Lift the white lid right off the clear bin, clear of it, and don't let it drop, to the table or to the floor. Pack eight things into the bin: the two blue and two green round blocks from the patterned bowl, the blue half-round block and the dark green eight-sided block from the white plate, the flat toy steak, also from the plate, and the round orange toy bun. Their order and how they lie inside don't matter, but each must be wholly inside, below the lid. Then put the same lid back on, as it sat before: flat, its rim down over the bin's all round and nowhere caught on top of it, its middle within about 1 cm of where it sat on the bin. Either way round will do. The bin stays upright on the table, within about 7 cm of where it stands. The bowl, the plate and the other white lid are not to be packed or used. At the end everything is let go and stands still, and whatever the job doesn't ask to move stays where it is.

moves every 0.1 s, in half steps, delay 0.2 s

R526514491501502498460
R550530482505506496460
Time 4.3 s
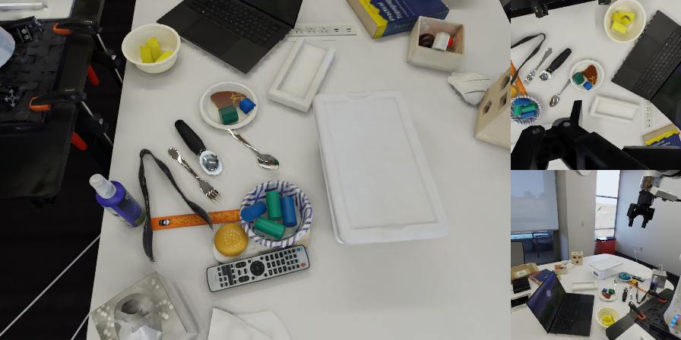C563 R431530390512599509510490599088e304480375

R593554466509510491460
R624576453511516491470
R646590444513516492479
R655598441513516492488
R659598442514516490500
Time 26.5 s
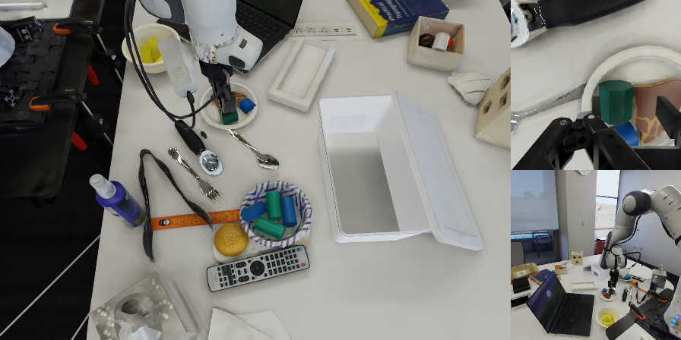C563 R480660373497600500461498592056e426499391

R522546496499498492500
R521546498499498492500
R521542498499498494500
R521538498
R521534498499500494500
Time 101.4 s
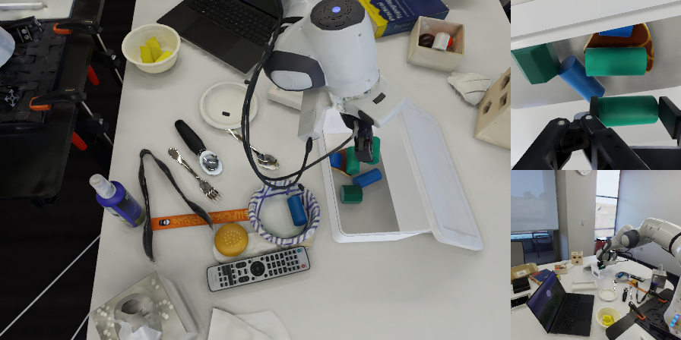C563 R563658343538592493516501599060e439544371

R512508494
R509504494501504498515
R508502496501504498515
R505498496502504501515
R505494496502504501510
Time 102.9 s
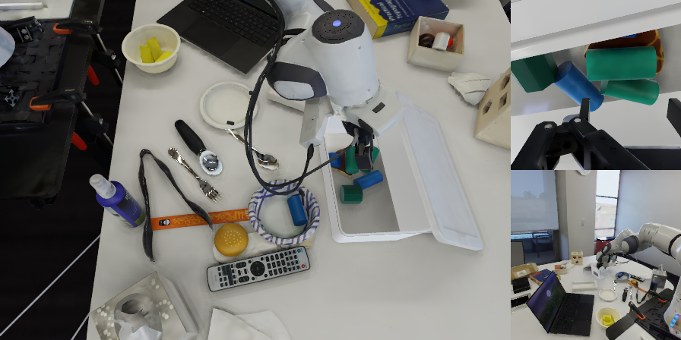C563 R565661342539592493517500598075e439551371

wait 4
R498474499
R498450499
R490406493506518502500
R475372490515534506500
R437364472522550511465
R398368457528560515465
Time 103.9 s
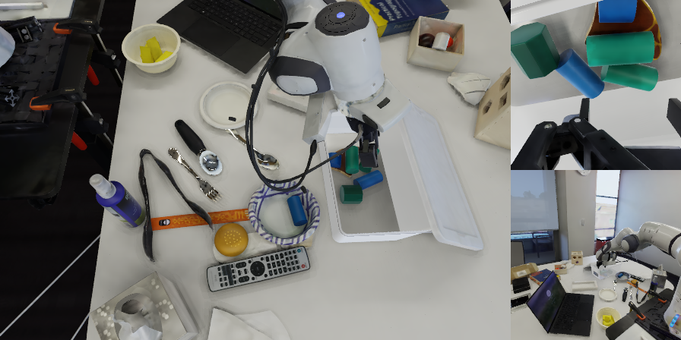C563 R567655341540591492522499598075e439547371

R359394436529562518468
R330420428529560518478
R316440428529558518487
R311450431530556516500
R313460435531558515500
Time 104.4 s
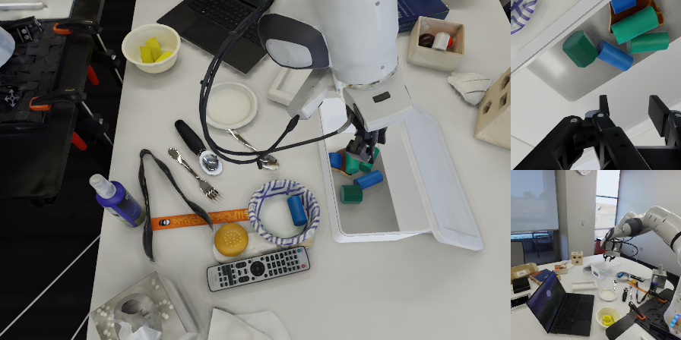C563 R555635327533594493556487582041e437523371

R318466439532560513500
R342498453532562513500
R364528467532564513500
R409572489529558511500
R445604505526550509500
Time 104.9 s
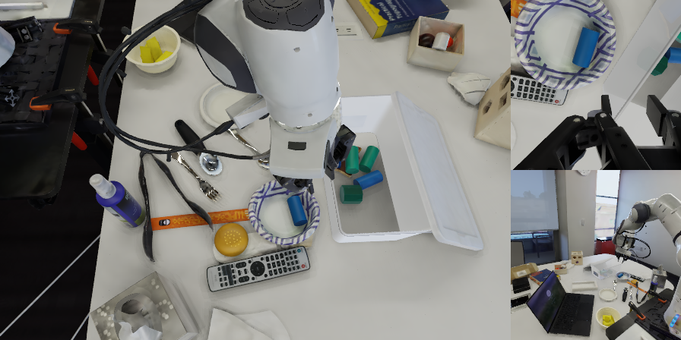C563 R527632310524597498584480550039e431507366

R480610515517532504500
R503608520510516503500
R518574513506506499500
R523540506
R522514501
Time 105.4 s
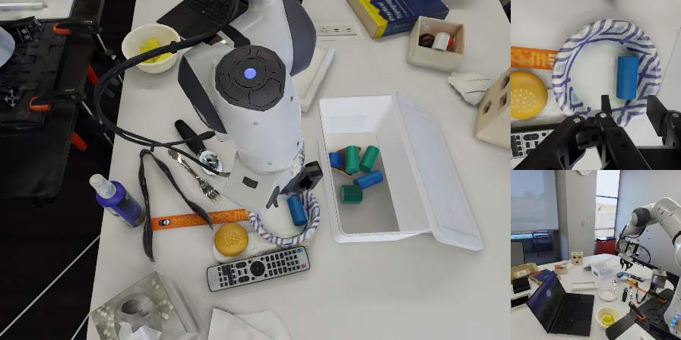C563 R516649309518598505595482525039e432512362

R518500498
R514498500
R510500503
R506502502
hold
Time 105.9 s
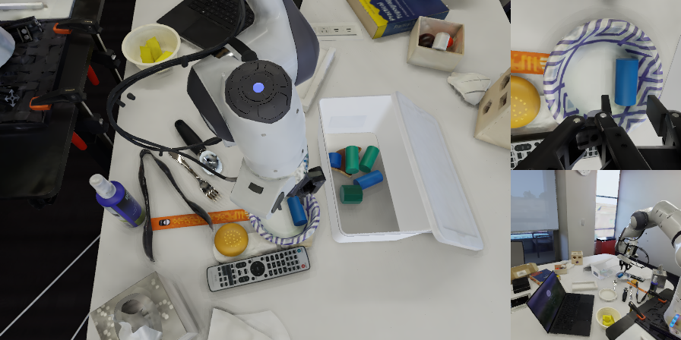C563 R518652309518598505595481524039e434516362

hold
hold
hold
hold
hold
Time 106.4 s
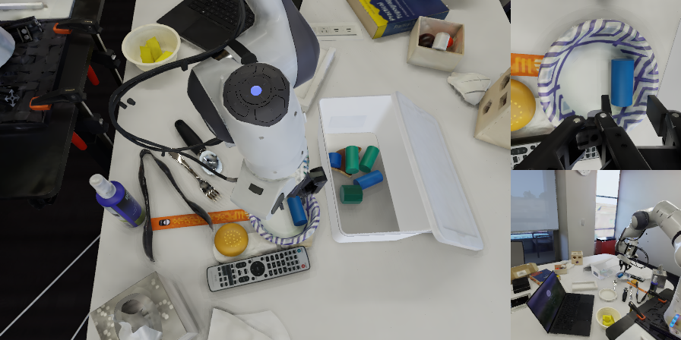C563 R519652309520598506595479523039e433516360

R496500499
R502520501
R505542503
R510558503497500500500
R516566502
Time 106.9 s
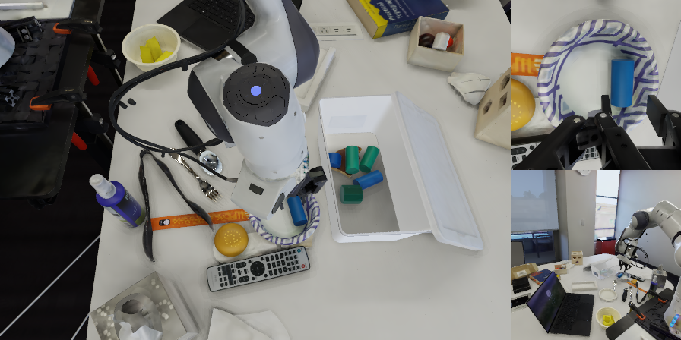C563 R519653310520598506595479524039e434517360

R516552499
R518544496
R520538497
R520530497
R518530496
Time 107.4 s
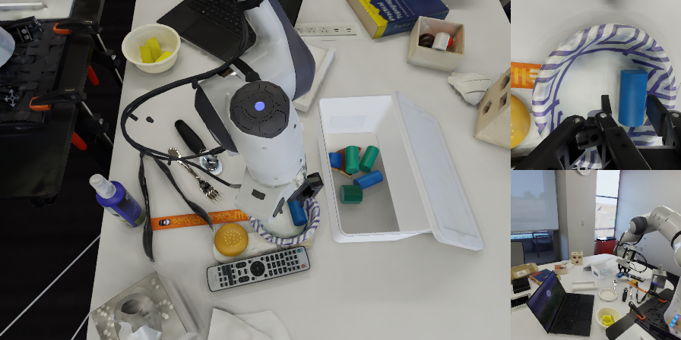C563 R520662311519598505595480525039e435524360

R517526497
R514526498
R514524498
R511524498
R508522499502506501500
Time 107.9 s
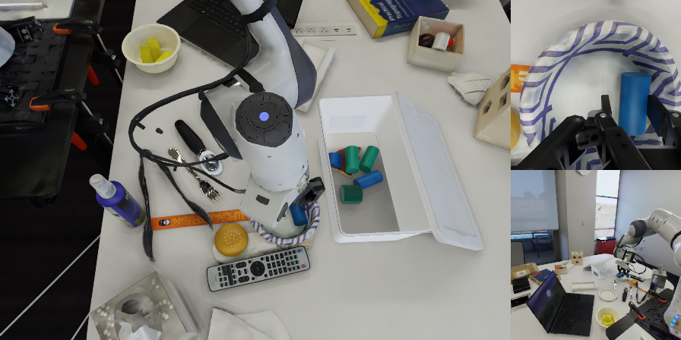C563 R521667311520598505594480526039e436529359

R508518499502506501500
R508510499
R507506500
R506502499
R506500499
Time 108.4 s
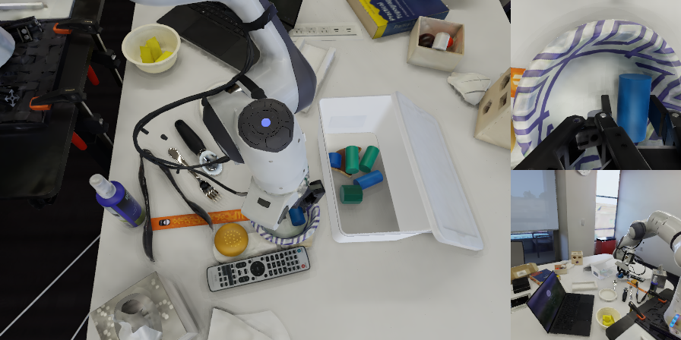C563 R522669311520598505595480525039e437531359

hold
hold
hold
hold
R497500500502500501460
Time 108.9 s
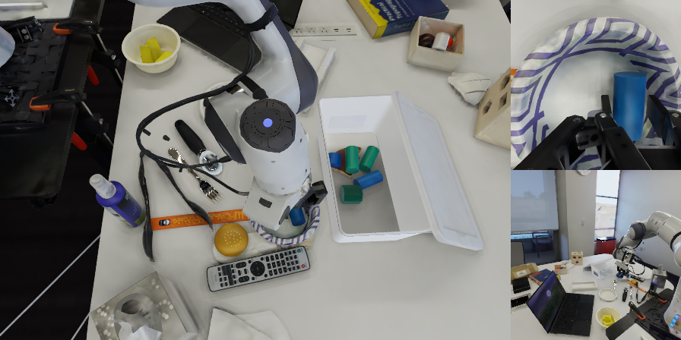C563 R523669310520598505595479523039e437532359

R497498500499500502460
R497498500499500502463
R497498500499498502471
R497498500500498500471
R497498500500500500471
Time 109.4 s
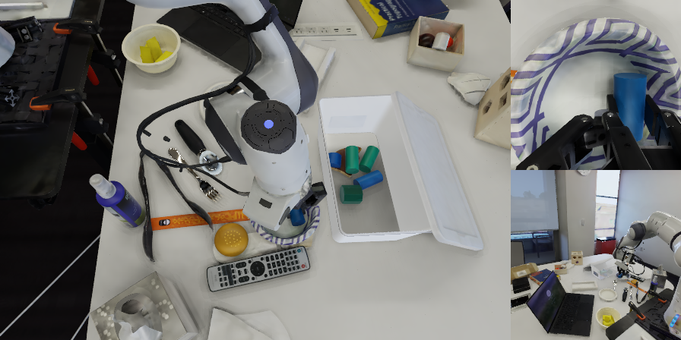C563 R523670310520598505595480523029e437532359

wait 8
R494486501
R490472500
R487460501
R483450503
R479432505500494500490
R475418507497490500490
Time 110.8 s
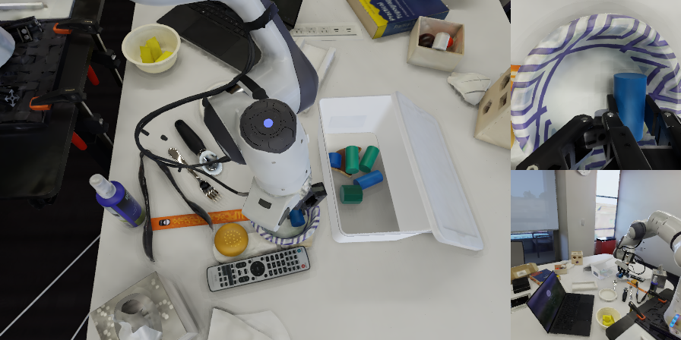C563 R523668309520598505595480523029e436530359

R484388513493470503490
R493362520489452502490
R516348533486438502490
R530344544483430503490
R550358558483428503490
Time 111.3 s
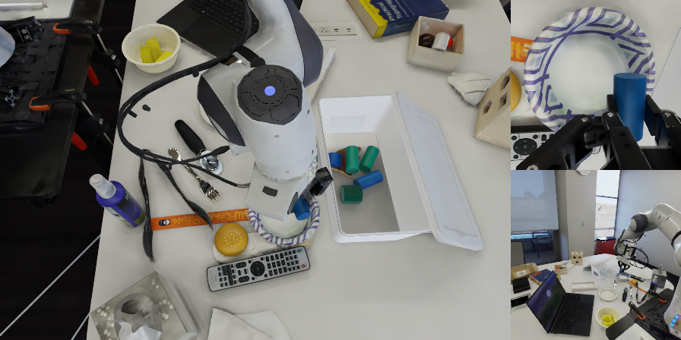C563 R524652309520598503591480537029e434519361

R567374565480426503490
R583396569480426503490
R600412566479426502490
R601446558478426499490
R598476545478426499490
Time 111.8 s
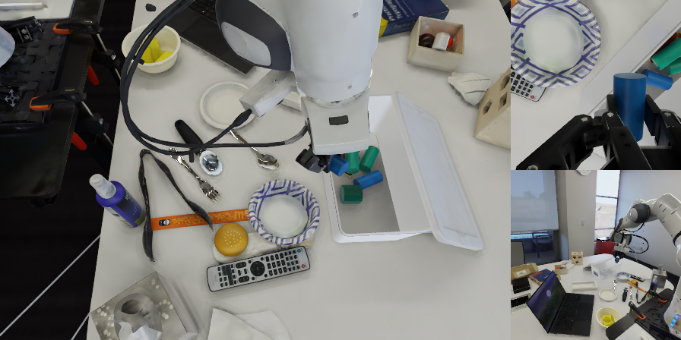C563 R536626320518598501565487575029e431507367

R583530532478424499490
R571574521478424499490
R553620508478426499490
R543648499480430498490
R538644488487450493490
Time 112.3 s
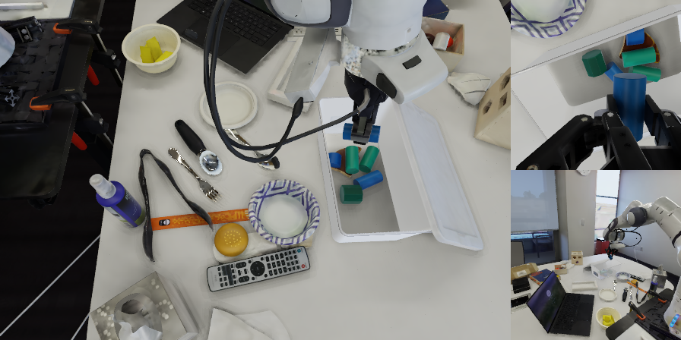C563 R548625330517599497525499597029e434513369

R536632487493470493490
R536606487497484490490
R538588488497492490490
R537570492497494490490
R536560494498494489490
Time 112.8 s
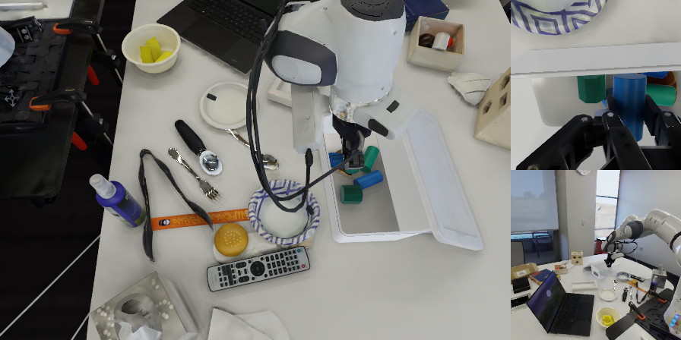C563 R548649330515599495501505600029e438531367

R535546496500496490490
R532538493500496490490
R530528492500498490490
R529522494499498492490
R525518496499498492514
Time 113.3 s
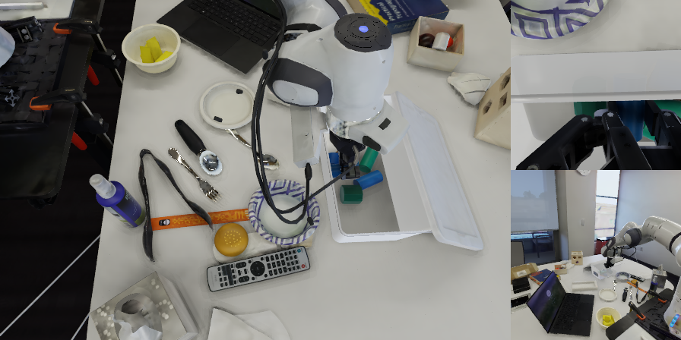C563 R549659330516599495500505600029e439541366

R524514497500498493514
R522510496500498493514
R522508496500498493508
R520506497500498493500
R518506496500498493500
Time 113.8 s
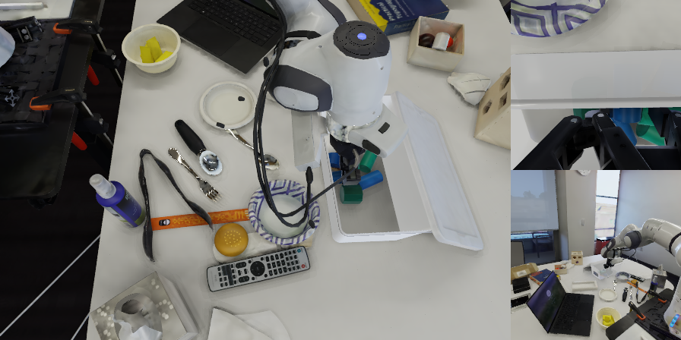C563 R550661330517598494499506600043e438544365

R517506497500498493500
R515506496500500493500
R512504497
R508504499
R504500501
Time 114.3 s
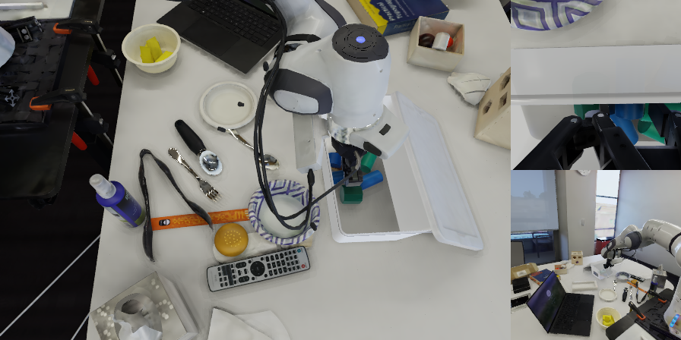C563 R552662329519598495499505600043e438545364

hold
hold
hold
hold
hold
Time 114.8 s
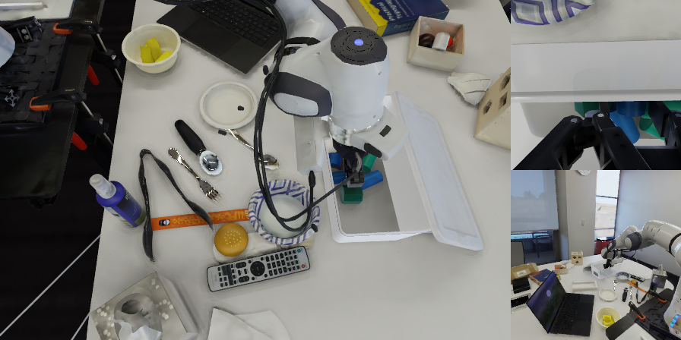C563 R553662329521598495499506600043e438546364

R497476500
R497452500
R494408501500502503500
R487370501503506507500
R456348493503512512500
R424340485506518519500
R378368467507522522537
R344396457508526523537
